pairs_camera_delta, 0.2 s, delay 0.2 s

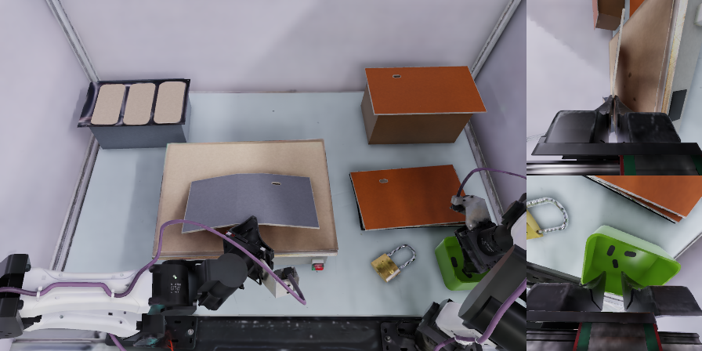R 485 205 909, -11 33 94, 92 -33 22, 30. L -18 101 810, 57 -50 65, 0 79 61, 3. Camera 937, -2 -54 -84

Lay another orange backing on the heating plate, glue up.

R: position x=+1 y=+15 z=+28 rotation rx=+0.3 ry=+0.5 rz=-1.0 grip=-1 | L: position x=+3 y=+15 z=+19 rotation rx=-9.3 ry=+1.2 rz=-0.4 grip=+18
